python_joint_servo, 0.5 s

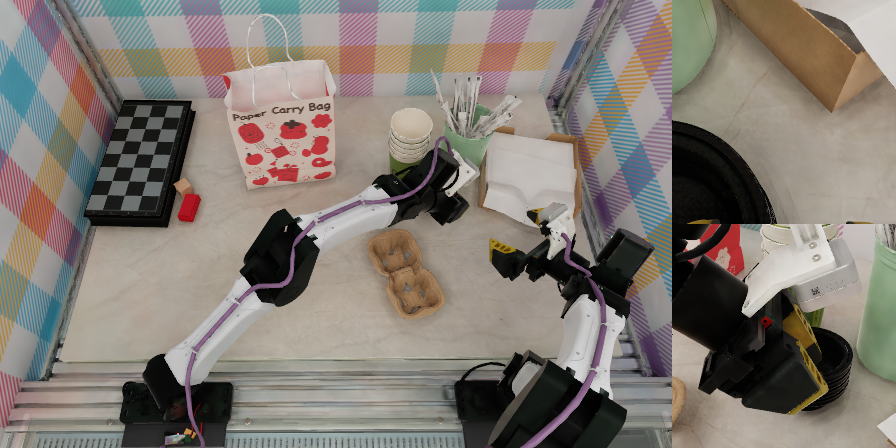R joints -38 53 25 -12 -68 -39, 263 -310 186, 79 56 -25, 58 -81 2, 93. L joints -53 151 132 -23 1 -1, 409 -240 71, 43 -60 -67, -80 -60 2, 37. Camera -171 2 949, 51 1 -86, 0 -100 -1
right.servo_j([-0.655, 0.916, 0.430, -0.209, -1.193, -0.675])
right.gripper.move(0.093)
left.servo_j([-0.926, 2.635, 2.310, -0.409, 0.021, -0.016])
left.gripper.move(0.037)

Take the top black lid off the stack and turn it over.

right.servo_j([-0.702, 1.004, 0.311, 0.227, -1.233, -0.446])
left.servo_j([-0.926, 2.633, 2.280, -0.375, 0.018, -0.040])
